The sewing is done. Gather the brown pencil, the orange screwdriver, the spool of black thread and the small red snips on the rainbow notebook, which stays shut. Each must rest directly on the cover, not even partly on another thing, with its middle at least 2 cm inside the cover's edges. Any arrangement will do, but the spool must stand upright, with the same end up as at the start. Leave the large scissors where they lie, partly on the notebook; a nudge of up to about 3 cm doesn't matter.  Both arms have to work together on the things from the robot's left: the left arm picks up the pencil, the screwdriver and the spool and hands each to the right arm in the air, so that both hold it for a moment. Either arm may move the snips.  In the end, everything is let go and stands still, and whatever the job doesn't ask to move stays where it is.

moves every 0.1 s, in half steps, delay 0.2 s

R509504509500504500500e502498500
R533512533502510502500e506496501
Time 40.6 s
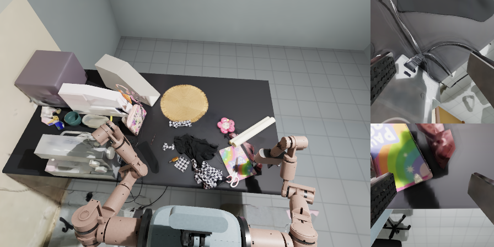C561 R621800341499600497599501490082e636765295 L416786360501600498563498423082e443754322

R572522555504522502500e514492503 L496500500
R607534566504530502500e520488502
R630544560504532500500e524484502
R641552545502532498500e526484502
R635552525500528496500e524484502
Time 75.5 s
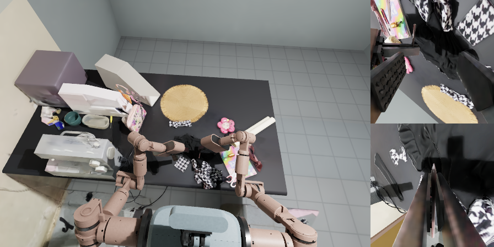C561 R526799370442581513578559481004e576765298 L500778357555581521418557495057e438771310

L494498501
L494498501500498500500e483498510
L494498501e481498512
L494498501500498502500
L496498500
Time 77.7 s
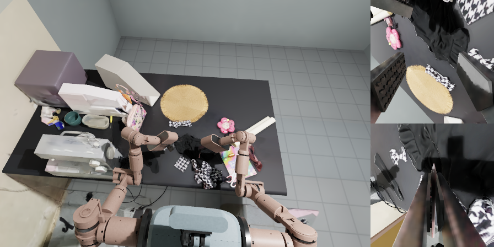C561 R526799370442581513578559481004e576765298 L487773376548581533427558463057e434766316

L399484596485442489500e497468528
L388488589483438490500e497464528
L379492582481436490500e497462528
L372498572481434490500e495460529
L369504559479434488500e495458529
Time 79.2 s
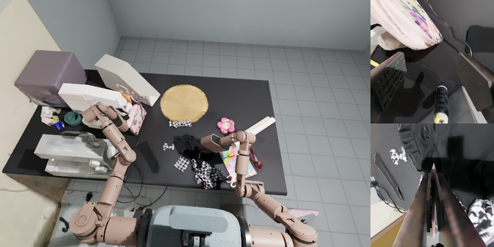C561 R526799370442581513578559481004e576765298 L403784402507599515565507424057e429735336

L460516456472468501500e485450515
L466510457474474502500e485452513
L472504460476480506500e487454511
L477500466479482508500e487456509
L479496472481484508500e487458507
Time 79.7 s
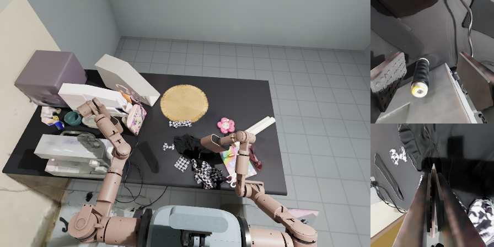C561 R526799370442581513578559481004e576765298 L393789391503600493582494444057e426724339

L480494478485488509500e487462507
L480490482489492509500e488466505
L483488488491494509500e488468503
L483486494491496511500e486470503
L486486497493496511500e488474503
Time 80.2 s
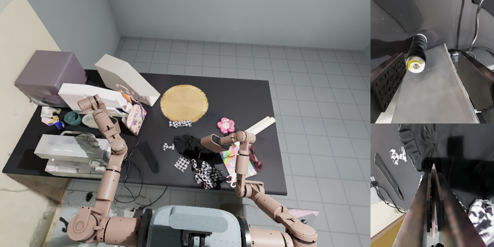C561 R526799370442581513578559481004e576765298 L387787383495597477590494456057e423714341

L486486499497498508500e492478501
L488488501499498506500e496482500
L492490503499498506500e494484501
L494492503e496488500
L496494502e498494500
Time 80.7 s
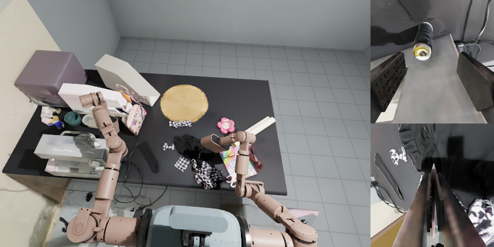C561 R526799370442581513578559481004e576765298 L384785383489596473591499458058e421709341

L496496502e500498500
hold
hold
hold
hold
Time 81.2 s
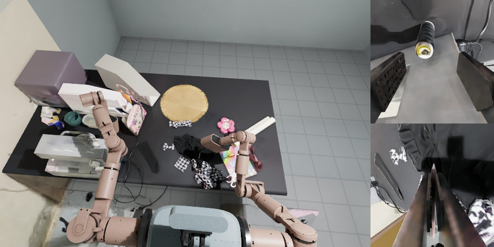C561 R526799370442581513578559481004e576765298 L383784383488595473591499458058e420707342

R512508503496506496497e500498502
R544526514487522487497e505492510
R587544526474540476497e510484519
R625554530467556467497e515474529
R651552530464568461497e517470533
R665544521466574459497e519468534
R664528509472572458497e519468532
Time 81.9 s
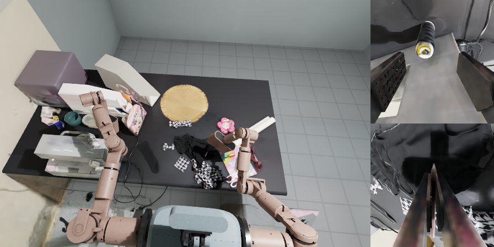C561 R546809374464593511574536444004e578761302 L383784383488595473591499458058e420707342

R647512500478562464497e517470529
R616502495483550471497e514474523
R570498495490530481497e509482515
R528498499497510492497e505492506
R506500501
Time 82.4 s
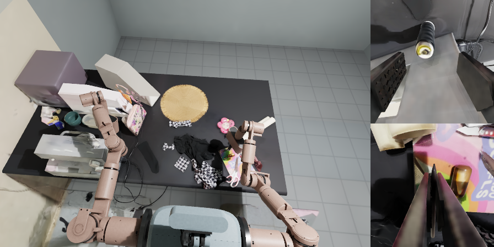C561 R582815375498600500537501407004e582755309 L383784383488595473591499458058e420707342

hold
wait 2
R500504500 L496512496
R500508500 L491522493
R500506500 L491516495
R500508500 L493516495
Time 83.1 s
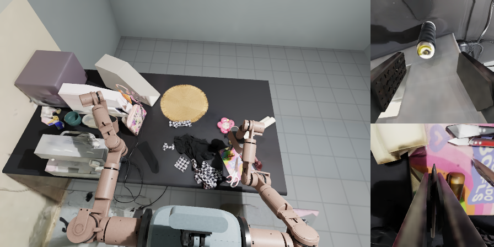C561 R583814375500600500534500406004e583754309 L382785383488596473591500459058e420708342

R500510500e524508500 L491522493
R500508500e528508501 L493516495
R506508499 L494518497
R502510500 L494524497
R500512500 L493528495
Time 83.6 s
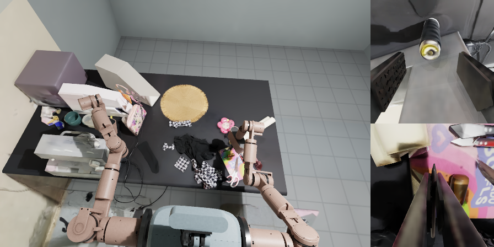C561 R584816376500600500534500406004e586755309 L380789381488596473591500459058e420710341

R500512500 L493526495
R500512500e516506500 L496526496
R500512498e520506500 L496528496
R504512500 L498528498
R502512502 L500528498
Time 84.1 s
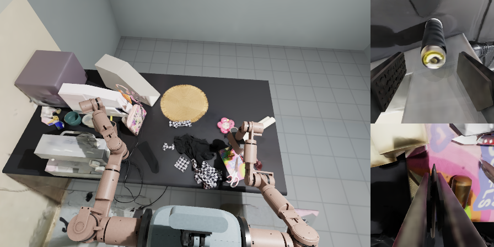C561 R583819375500600500534500406004e588756309 L378795381488596473591500459058e420714341

R500512500 L500522498
R500512500 L500516498
R500508500 L500508500
Re510500501
R500500500500500500514e510500501 L500500500500500500466
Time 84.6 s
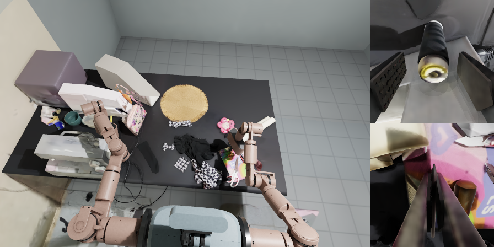C561 R584822375500600500534500406004e589757308 L378800380488596473591500458058e420717341

R502500500500500500512 L500500500500500500466
R500500500500500500505 L500500500500500500485
L500500500500500500489
L500500500500500500489
L500500500500500500489
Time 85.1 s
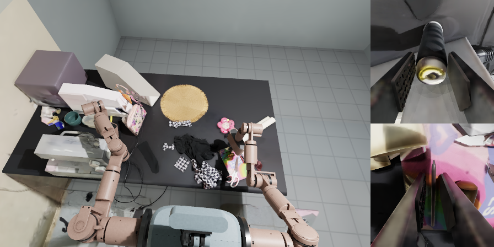C561 R584822375500600500534500406015e590757308 L378800380488596473591500458035e420716341

R500484500 L503478508
R500468500 L505456514
R488454497499506506540 L530438519
R478446496497512510540 L552428523
R463438493496516516532 L578428519
R453434490496518520515e497476514 L592430513
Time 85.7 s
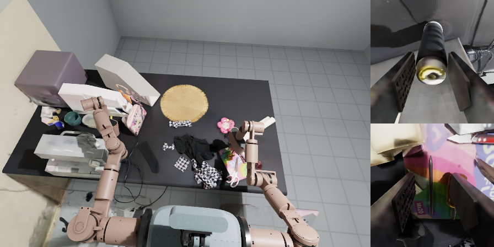C561 R582815374497600498530499405055e590755310 L384791384489596473591499459035e420711341

R441432488494518521505e493478513 L601430504
R434434484494516519500 L600432497
R459460492497510512500 L562460496
R486486497 L520486500
hold
